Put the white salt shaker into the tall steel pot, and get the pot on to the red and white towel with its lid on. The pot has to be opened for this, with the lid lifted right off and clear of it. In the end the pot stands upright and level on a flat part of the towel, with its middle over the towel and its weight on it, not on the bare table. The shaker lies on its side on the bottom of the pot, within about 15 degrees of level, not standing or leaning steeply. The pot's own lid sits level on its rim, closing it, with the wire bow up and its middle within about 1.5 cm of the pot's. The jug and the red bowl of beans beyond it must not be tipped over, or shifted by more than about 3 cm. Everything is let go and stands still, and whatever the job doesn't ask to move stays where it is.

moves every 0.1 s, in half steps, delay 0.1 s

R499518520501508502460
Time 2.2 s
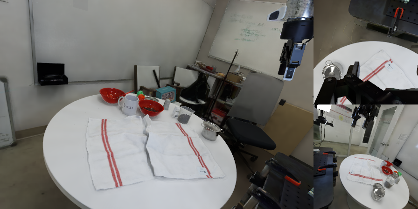C524 R603512376525597493454506412084e647412283

R500538539503518503460
R500556562505526505460
R500568575505532505460
R501572581505536505465
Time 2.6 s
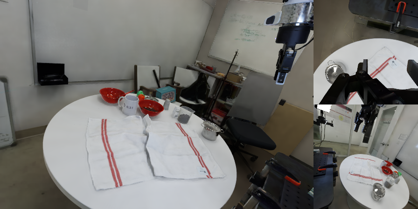C524 R603518381523597494446507416050e644411288

R499556566503528505475
R496554569505528505485
R495554573505530505495
R495560579507534506500
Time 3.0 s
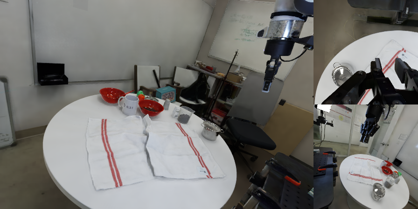C524 R603526389520598493436507423025e638409297

R498550568505528505500
R498554570505530504500
R497556574505532505500
R496562582507534506500
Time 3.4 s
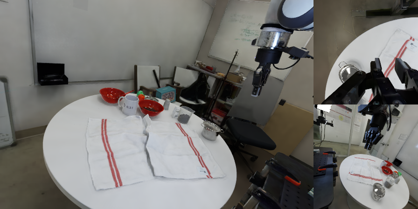C524 R603535398516598493425507434025e631410308

R500550570505528504500
R501554573505528504500
R498558576505530505500
R498564582507534506500
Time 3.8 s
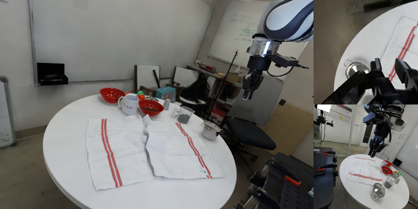C524 R602544407512599493416506446025e625412318

R501552571505528504500
R501556573505528504500
R499558579507530504500
R498564584507532504500
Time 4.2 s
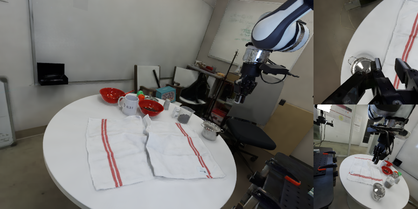C524 R602552416508599494409505458025e619416327

R501554571505526504500
R501556573505528504500
R497560578507530504500
R498564584509532506500
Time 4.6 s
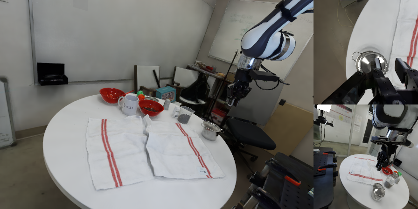C524 R602560425506600495404504471025e614421337

R497554572507526506500
R496562567505526505500
R494566569505526505500
R493574573507528506500
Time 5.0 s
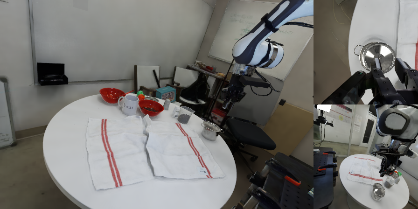C524 R603569433503600497401502483025e611428345

R495562563505524504500
R497570551505518504500
R495570542503514503500
R492570535503512503500
